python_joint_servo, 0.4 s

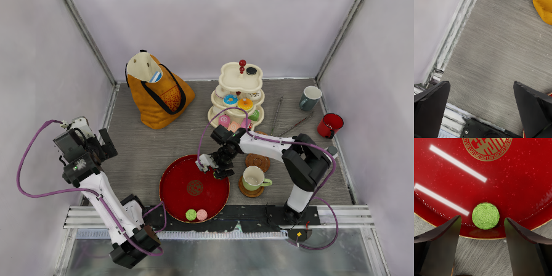R joints 48 99 63 -41 -33 -68, 172 -11 57, -29 50 -82, 87 50 0, 57. L joints 39 44 60 -57 10 9, 178 418 248, 69 33 -65, 43 -90 -1, 86. Camera -185 -6 963, 50 4 -86, 1 -100 -4
right.servo_j([0.837, 1.733, 1.099, -0.714, -0.572, -1.185])
right.gripper.move(0.057)
left.servo_j([0.673, 0.762, 1.041, -0.988, 0.173, 0.157])
left.gripper.move(0.086)

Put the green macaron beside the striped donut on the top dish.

right.servo_j([0.840, 1.793, 1.021, -0.549, -0.568, -1.164])
